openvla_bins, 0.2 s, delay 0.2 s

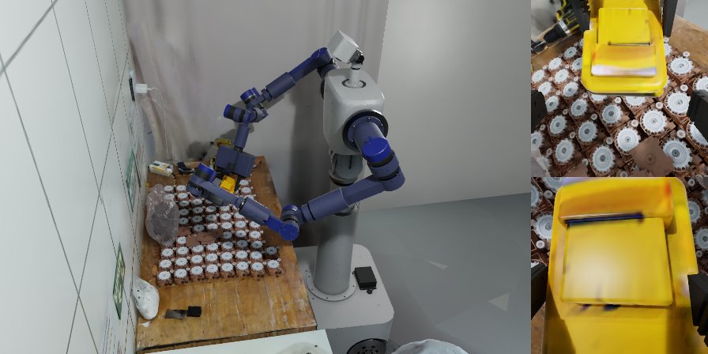R -151 32 1892, -28 92 26, -89 -35 30, 65. L -188 63 1817, 16 7 98, 88 44 -18, 81. Camera 1291, 0 -83 -56

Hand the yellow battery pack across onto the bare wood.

128 128 128 128 128 128 74 131 130 136 128 129 126 255
